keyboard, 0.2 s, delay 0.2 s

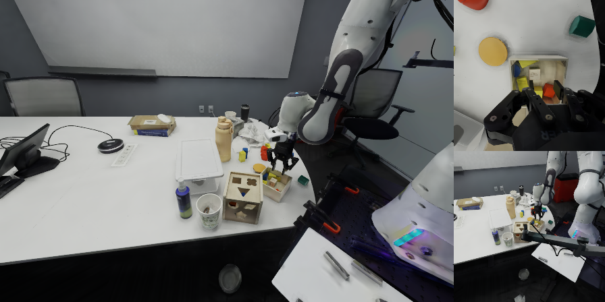R 258 494 582, 3 100 -2, 78 -3 -63, 45. Camera 598, 2 56 83, 100 -4 0

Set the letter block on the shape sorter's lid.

> x1
